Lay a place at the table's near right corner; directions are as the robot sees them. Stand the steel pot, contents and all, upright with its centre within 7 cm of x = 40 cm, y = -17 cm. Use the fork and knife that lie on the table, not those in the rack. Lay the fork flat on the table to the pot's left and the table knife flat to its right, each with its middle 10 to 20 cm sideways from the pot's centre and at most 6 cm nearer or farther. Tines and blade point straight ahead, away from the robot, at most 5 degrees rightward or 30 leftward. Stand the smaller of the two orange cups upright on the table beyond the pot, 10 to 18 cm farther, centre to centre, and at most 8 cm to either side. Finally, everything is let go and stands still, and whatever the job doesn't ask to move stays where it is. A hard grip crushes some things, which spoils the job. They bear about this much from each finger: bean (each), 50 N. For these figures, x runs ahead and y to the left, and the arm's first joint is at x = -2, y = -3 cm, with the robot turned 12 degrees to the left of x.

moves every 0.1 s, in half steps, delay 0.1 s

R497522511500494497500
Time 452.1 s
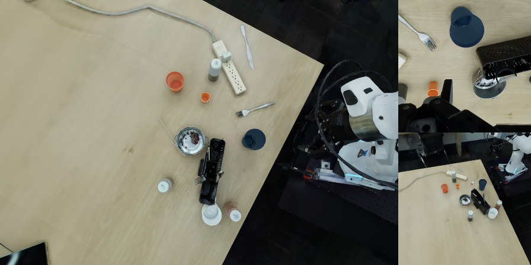C583 R572658271472596496462485409088e703582235

R495546524500486494500
R488582546500478492500
R482600557502472490500
R482610560503470489460
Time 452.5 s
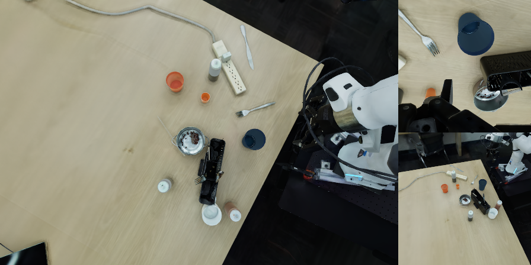C583 R572666275476597494471487405088e698578238

R481608559505470490460
R482604557505470490460
R482606560505470490460
R482606560507470490464
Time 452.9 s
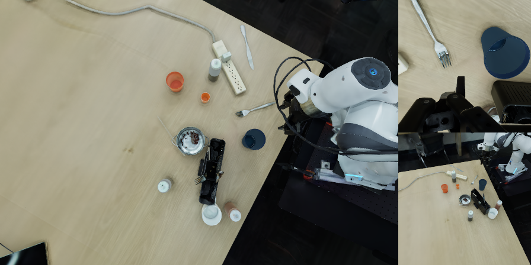C583 R569692288487599493495492400062e671569251

R482606560507470490474
R484606556506470492483
R482608557506472492492
R482612555507474493500
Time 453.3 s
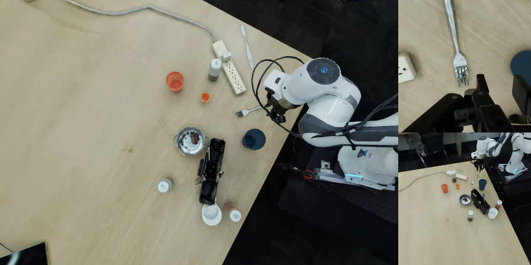C583 R566712299495600495514496401030e646569259

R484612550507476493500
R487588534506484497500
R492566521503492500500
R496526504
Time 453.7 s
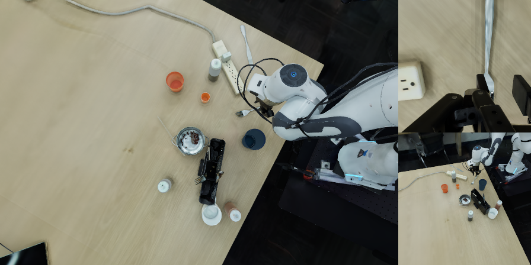C583 R564735309500600500531500405030e620580266

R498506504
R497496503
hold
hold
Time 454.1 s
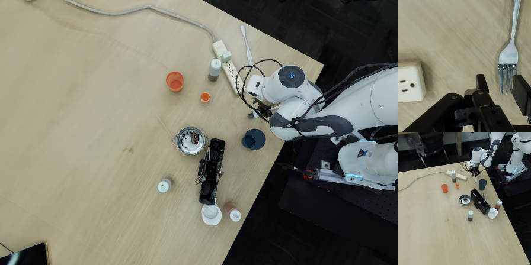C583 R563738309500600500532501405030e618581268

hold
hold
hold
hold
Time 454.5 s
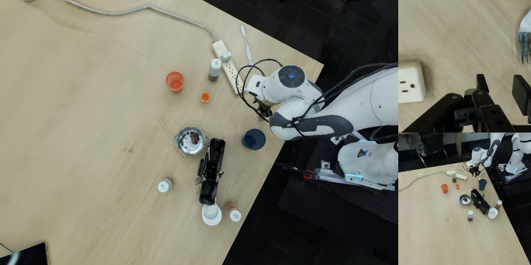C583 R563738309500600500532500405030e618581268

hold
R526502495503500492500
R553504492505500482500
R593516485508500476500
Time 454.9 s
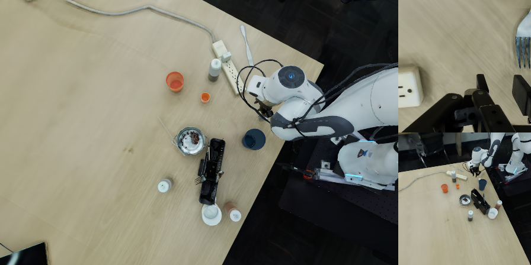C583 R567738309504600501532500405030e618581267

R610524483509500478500
R601544485509500483500
R571552491506500489500
R531554498504500493500
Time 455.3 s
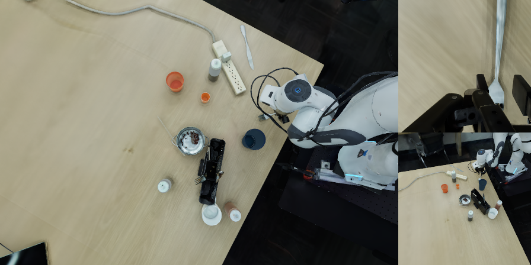C583 R587744305518598505532499405030e617581264

R508546503
R493528501
R499522501
R498514504
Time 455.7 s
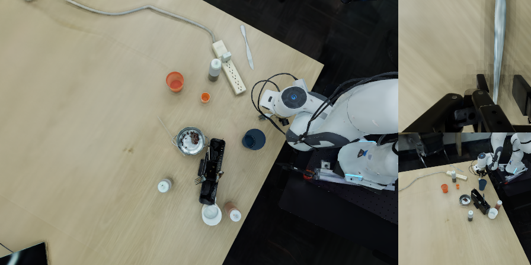C583 R590752304520598507532500405030e609587265

R499512501
R496506501
R497502503
hold
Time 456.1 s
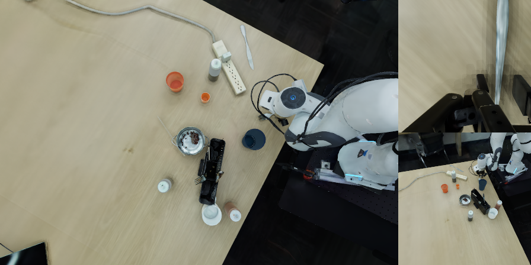C583 R590754305520598507532500405030e608588266

hold
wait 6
R500502500500500500470
R500502500500500500470
R500502500500500500473
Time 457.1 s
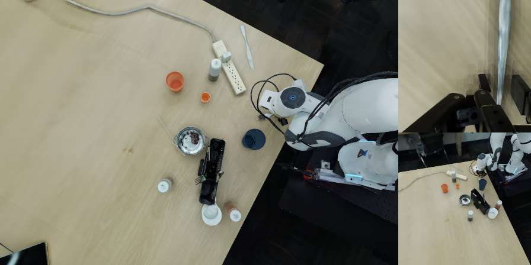C583 R589755305520598507532500405023e608588266

R499500499500500500483
R496486498500502500492
R494474500500502500493
R489460500500506500493
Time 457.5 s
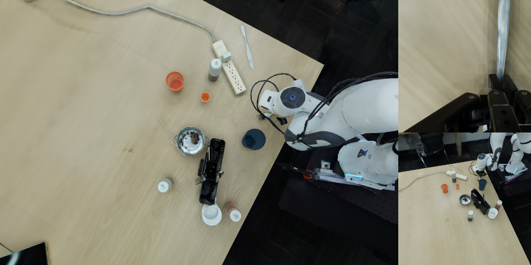C583 R589753305520598507531500405008e608588266

R487456501499508499493
R492474500
R499490501
R503504500
